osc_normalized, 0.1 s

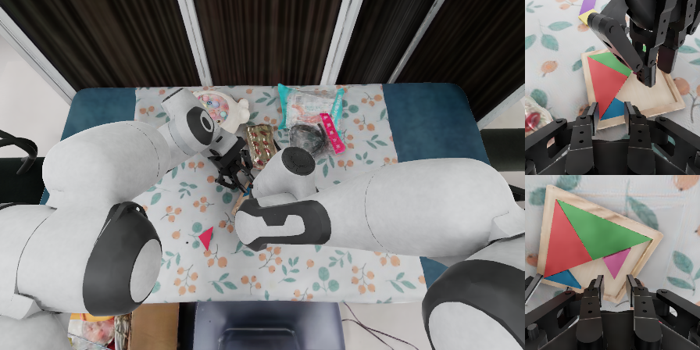R 483 9 36, 1 32 -95, -100 4 0, 27. L 565 21 30, -40 -51 -76, -78 62 0, 30. Camera 226 -21 840, 41 -1 -91, -2 -100 0

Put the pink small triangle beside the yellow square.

[0.005, 0.001, -0.005, 0.000, 0.001, -0.012, 0.58, 0.000, 0.000, 0.000, 0.000, 0.000, 0.000, 0.29]
